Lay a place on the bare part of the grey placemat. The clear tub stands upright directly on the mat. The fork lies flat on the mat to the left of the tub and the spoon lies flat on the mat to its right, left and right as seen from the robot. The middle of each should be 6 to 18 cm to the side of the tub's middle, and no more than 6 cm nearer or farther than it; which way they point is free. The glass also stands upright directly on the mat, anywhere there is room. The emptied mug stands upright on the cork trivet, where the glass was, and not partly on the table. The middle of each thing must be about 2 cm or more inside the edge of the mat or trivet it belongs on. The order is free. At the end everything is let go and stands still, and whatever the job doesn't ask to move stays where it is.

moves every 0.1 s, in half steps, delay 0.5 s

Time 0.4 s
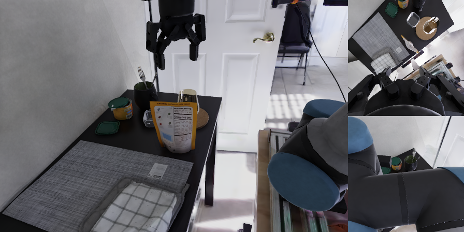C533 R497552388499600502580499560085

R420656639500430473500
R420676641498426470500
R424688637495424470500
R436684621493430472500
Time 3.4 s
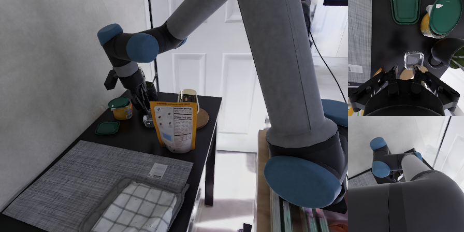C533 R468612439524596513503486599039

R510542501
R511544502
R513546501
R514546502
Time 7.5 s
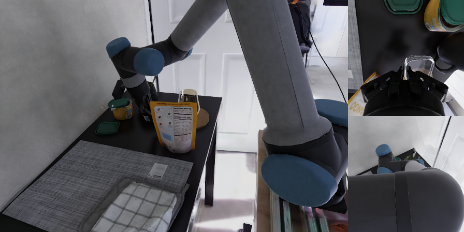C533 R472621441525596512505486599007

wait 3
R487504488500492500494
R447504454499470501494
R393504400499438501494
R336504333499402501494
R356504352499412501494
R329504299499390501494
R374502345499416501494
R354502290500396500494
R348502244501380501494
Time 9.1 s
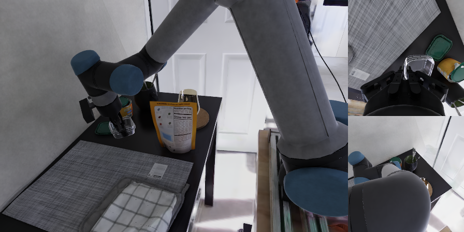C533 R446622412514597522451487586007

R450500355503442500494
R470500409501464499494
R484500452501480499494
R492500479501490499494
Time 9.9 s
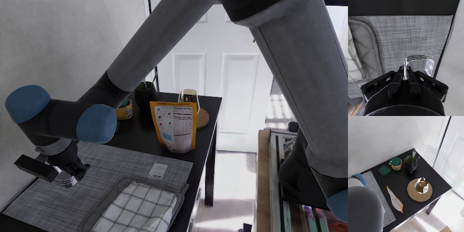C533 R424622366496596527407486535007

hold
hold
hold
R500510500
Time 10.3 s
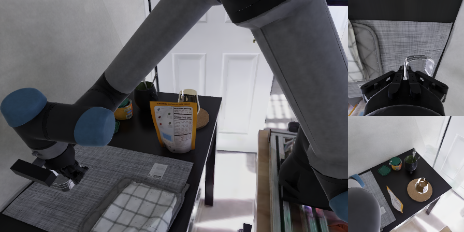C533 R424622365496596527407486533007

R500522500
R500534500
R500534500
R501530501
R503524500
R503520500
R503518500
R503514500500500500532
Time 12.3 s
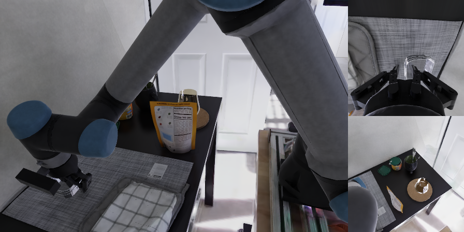C533 R424629365495596528407486533038

R500488497
R501476493
R501466490
R501454487
R500456489
R500454489
R498452487
R500450486
R498446485
R500452486
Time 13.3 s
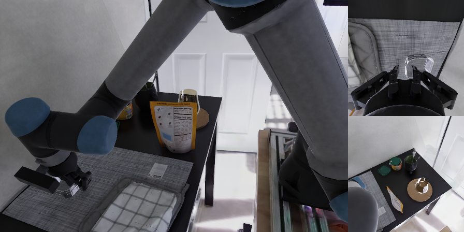C533 R424625364496596528407487533038

R498462490
R497474492
R497482494
R496486496
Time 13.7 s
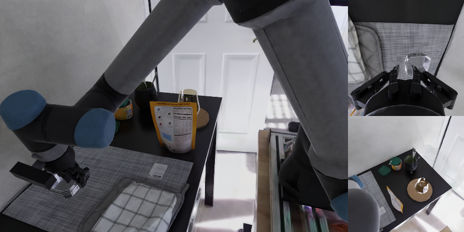C533 R425621363496596528407487533038

R497490497
R497490497
R497492497
R497494497
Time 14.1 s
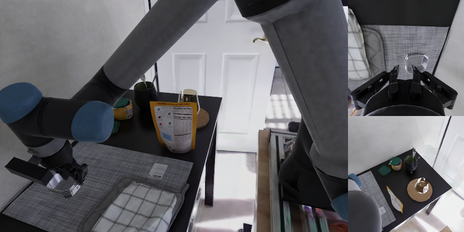C533 R425617362496596528407487533038

R499496499
hold
hold
hold
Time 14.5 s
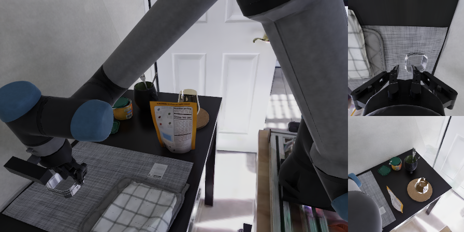C533 R424617362496596528407486533038

R500502506500504500500
R498498520500512503500
R494494544499524507500
R490488575499538513500
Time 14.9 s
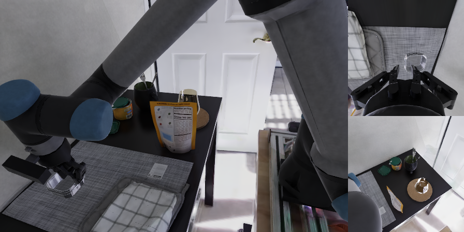C533 R424616362495596528407486533038

R487482608501554520500
R485476639501568525500
R488470669501582531500
R493464696503594535500
R501460719503606541500
R511454737504614545500
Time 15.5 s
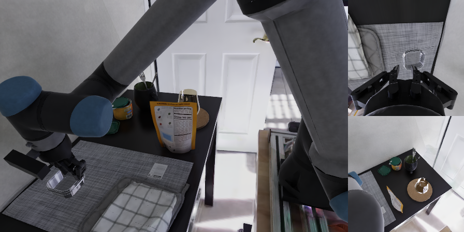C533 R423615367495596528411483543038

R523452754505622548500
R523462699504594539500
R534458704504598539500
R547456713506600544500
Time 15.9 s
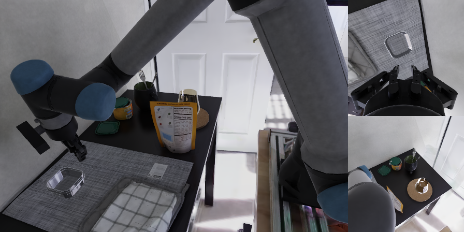C533 R422611388493595531434472570038

R563450734507612548500
R579446749509620552500
R566458696506594541500
R578456693507592542500
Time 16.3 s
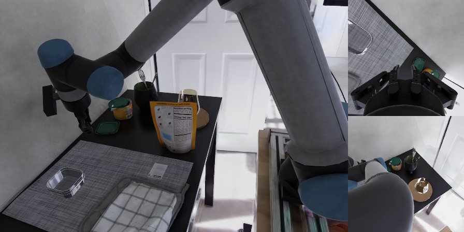C533 R424606415491593536478463590038

R586456689507592542500
R599454696510596545500
R607452696510596545500
R611454686510592545500
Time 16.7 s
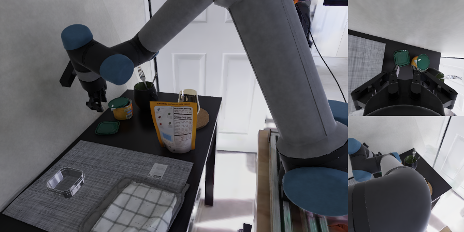C533 R431600442492590542527461588038

R608456666510584542500
R598462641510572536500
R582468612508558529500
R561476581508542521500
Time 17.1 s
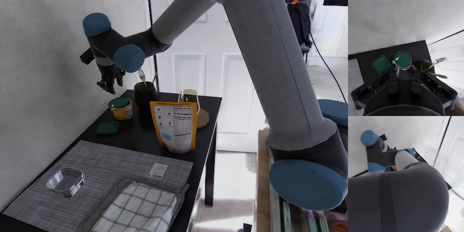C533 R441595464494587548564467569038

R539484552505526513500
R522490532503516508500
R513496518502508504500
R507498510
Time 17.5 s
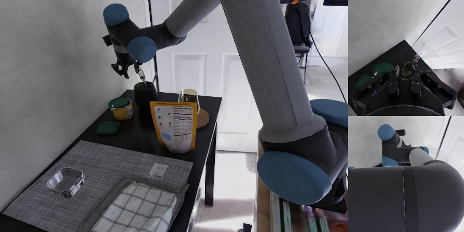C533 R454591483497585553588477542038

R504498507
R503500506
R502500504
hold
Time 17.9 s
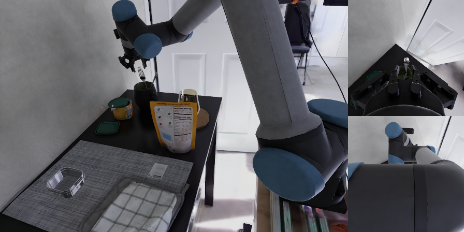C533 R458589489498584555593481532038

hold
hold
hold
hold
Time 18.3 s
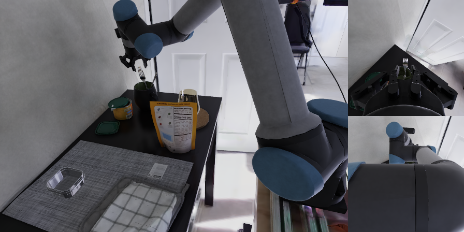C533 R459589490498584555593482531038

R499512504500506500500
R499522510500512500500
R496534516500518500500
R496540519499520499500
R498544520499516499500
R499546521499512499500
R501546523499506499500
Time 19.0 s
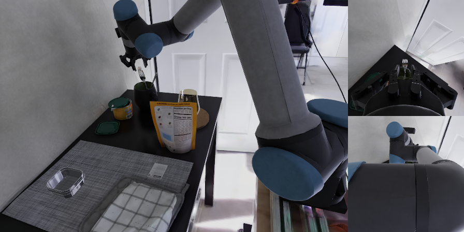C533 R459589490498583555594482530038

R502548524
R502542521
R502538518
R501532517
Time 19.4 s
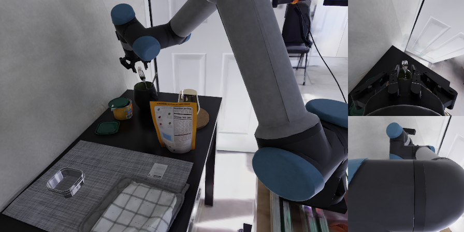C533 R458593493502583555596482523038

R500526514
R500522511
R502518507500500500462
R502514504500500500462
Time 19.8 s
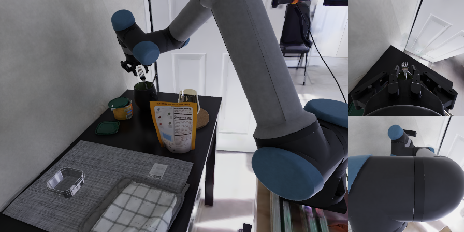C533 R459597496503583555596482522038

R501510501500500500462
R501508501
R501508499499500499476
R501508499499500499478
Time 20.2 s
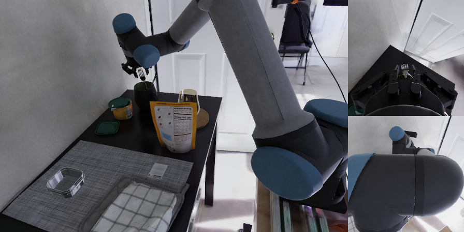C533 R459600497503583555596482522038

R501508499499500499478
R501508499499500499478
R501506499
R503506497
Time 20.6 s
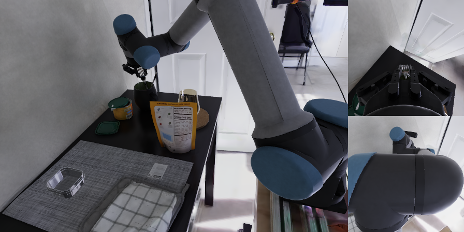C533 R458600498503583556596482521022

R503506497
R503506497
R499496501
R496484504
R495474509
R491462513
R491462513
R489454515
R489450517
R489444517
R488440519
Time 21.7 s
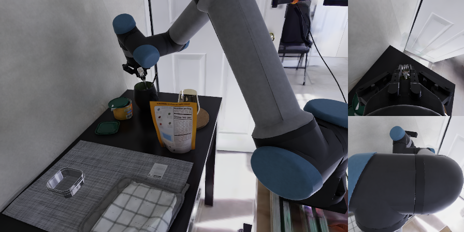C533 R458600498504584555596482522022

R491448516
R492444512
R495442506
R497438503
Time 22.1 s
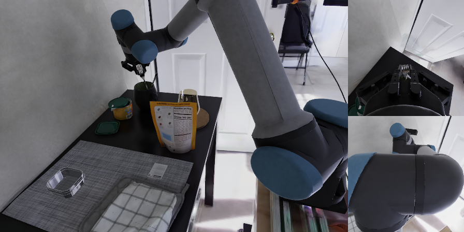C533 R457596500504584554596481522022

R499434501
R500432500
R500432500
R499432499
